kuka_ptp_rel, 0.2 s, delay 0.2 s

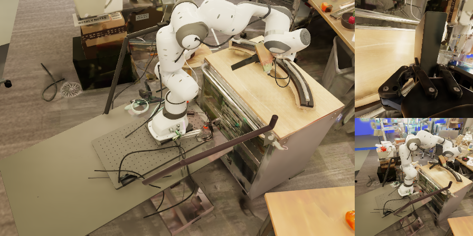R joints 9 -9 -33 -125 30 97 -32, 50 443 217, -62 -3 -79, -79 1 62, 33. Camera 895 -504 1239, -54 31 -78, 50 87 0

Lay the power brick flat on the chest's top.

PTP_REL {A1 -0.06, A2 4.11, A3 -0.75, A4 -0.61, A5 4.88, A6 1.00, A7 -4.82}
GRIP(0.3)
